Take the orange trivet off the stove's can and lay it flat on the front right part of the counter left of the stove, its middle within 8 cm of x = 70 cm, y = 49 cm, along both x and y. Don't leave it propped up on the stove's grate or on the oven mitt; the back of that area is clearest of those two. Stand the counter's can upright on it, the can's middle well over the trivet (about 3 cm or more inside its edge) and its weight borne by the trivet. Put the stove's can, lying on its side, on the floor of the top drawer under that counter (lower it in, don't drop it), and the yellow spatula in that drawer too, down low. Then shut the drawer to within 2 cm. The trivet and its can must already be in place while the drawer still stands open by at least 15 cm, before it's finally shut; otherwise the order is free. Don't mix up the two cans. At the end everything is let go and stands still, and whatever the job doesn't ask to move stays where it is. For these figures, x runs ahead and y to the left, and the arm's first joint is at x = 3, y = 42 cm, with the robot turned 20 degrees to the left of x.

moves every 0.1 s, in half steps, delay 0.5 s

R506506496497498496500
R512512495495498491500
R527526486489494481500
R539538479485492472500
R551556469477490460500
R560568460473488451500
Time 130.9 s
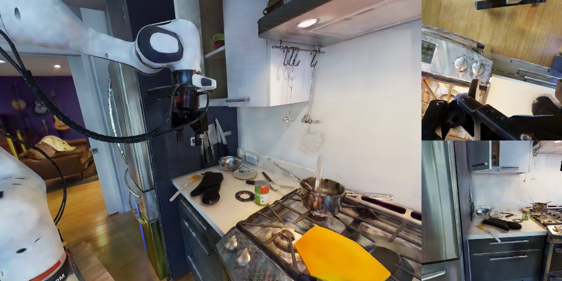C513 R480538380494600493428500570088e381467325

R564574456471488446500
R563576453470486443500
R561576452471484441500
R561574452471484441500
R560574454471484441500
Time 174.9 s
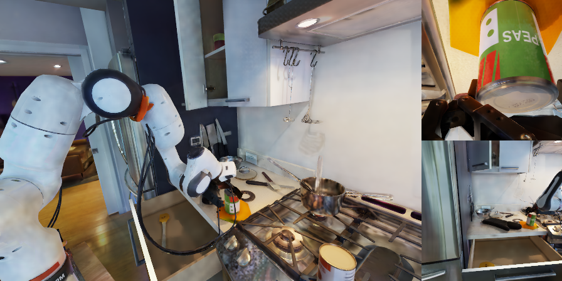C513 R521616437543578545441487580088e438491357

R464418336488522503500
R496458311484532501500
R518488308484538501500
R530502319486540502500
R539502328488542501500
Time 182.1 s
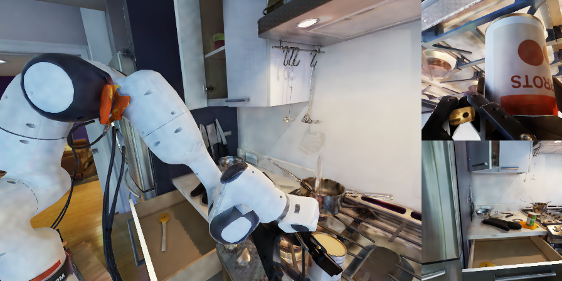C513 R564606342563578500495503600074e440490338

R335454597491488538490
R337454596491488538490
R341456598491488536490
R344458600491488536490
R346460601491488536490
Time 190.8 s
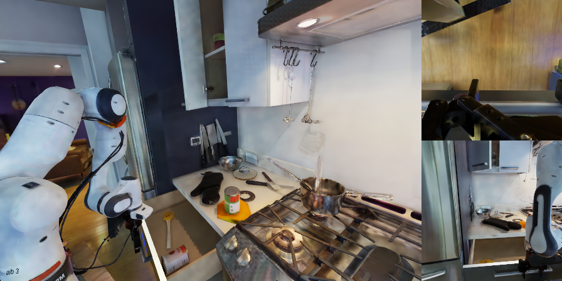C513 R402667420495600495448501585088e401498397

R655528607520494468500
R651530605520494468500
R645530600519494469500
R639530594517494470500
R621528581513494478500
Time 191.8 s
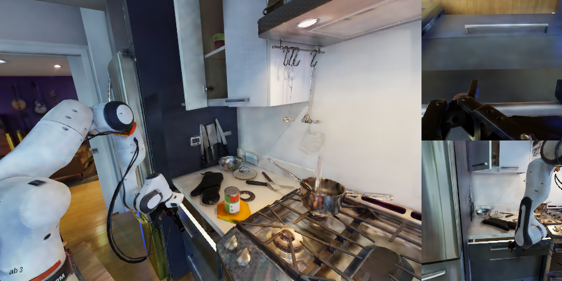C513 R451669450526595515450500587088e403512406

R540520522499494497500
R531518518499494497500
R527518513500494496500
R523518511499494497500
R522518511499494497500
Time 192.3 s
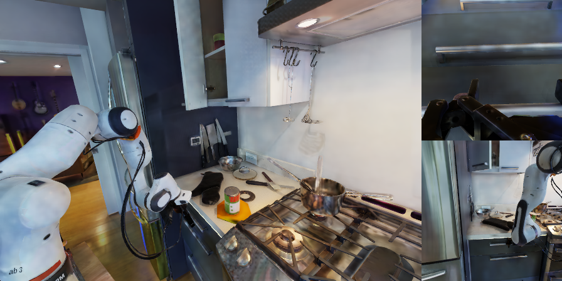C513 R460669457530594518450499587088e404517407

R522518511499494497500
R521516508
R519512507
R513506504
R509500504
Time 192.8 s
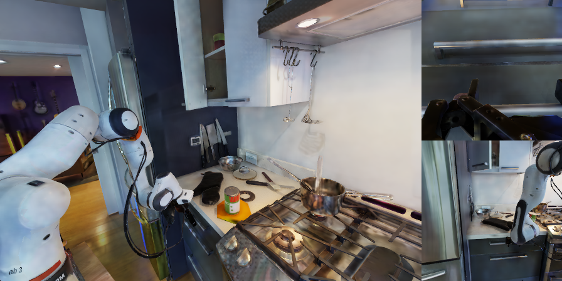C513 R461669458530594518450500586088e405518408

R504498502
R497496501
R495496497
R493496496
R493496496
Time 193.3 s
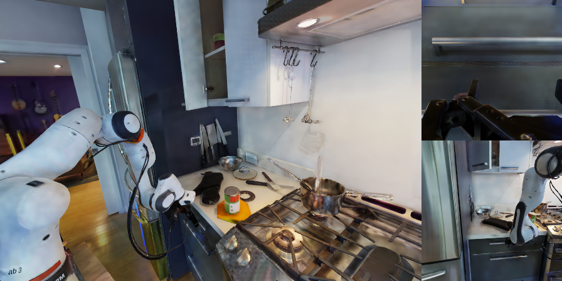C513 R464672459530594518448501585088e406520408

R493496496
R493496496
R493496496
R493496496
R493498496
R493498496
R493498496
R493498496
R494498495
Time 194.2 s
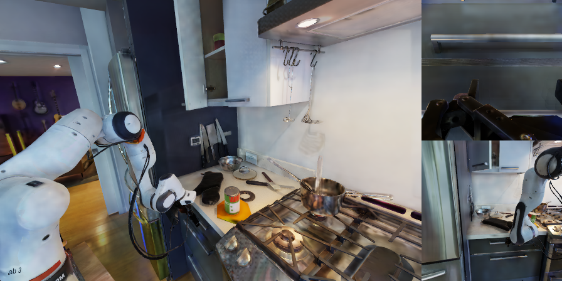C513 R465672460531593518448501585088e407521408

R495500496
R497500496
R498492481
R500484469
R501468443
R501456425
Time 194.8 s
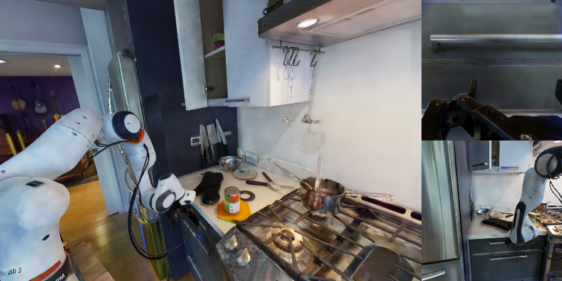C513 R464671460531593518447500585088e407520408

R502446410
R499440402
R497438401
R495438402
R494444417
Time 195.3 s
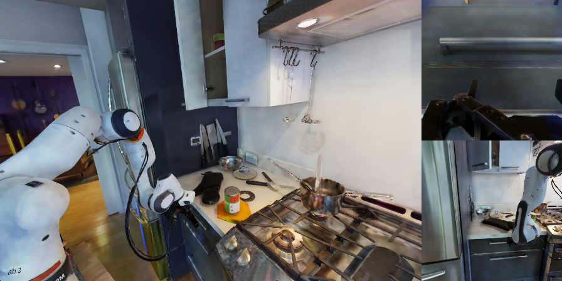C513 R465669453531593518448501585088e408516406

R495452433
R495468460
R497480483
R499490497
R502496505
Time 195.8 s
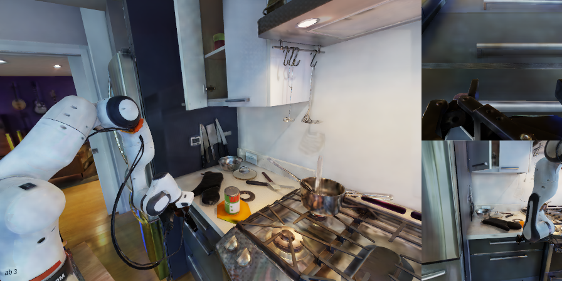C513 R465659435531594517448501585088e413506398

R505500504
R506500505
R507500504
R507502504
R507502504
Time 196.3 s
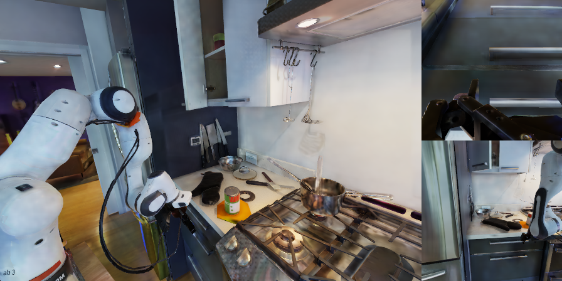C513 R464655430530594517448501585088e414500394

R505502503
R505502504
R503502504
R503502504
R501504503
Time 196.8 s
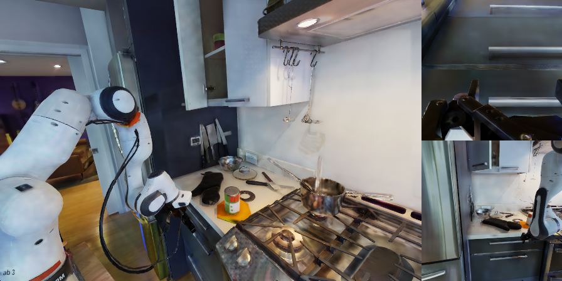C513 R464655430530594518447501585088e414500393

R502504501
R500504500
R500504500
R500504500
R500504500
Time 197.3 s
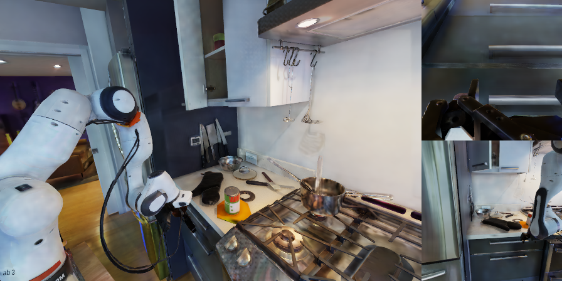C513 R465655430530593518447500585088e415500393

R500504500
R500504500
hold
hold
hold
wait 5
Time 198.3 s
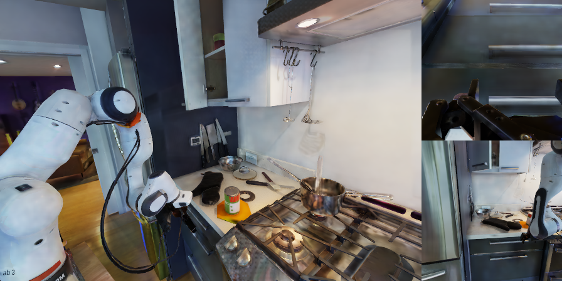C513 R465655430530594518448500585088e415500394

done
